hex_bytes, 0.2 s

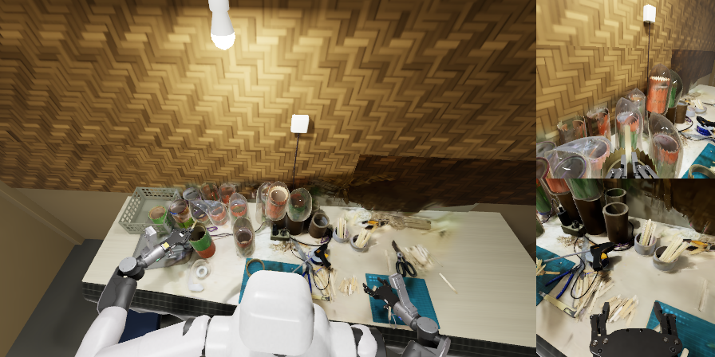R 466 1067 293, -29 59 75, 94 4 33, 70. L -349 946 488, 67 17 72, 73 0 -68, 8. Camera 1240, 0 77 64, 100 0 0

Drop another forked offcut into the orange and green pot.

800800800800800800000800800800800800800AF7
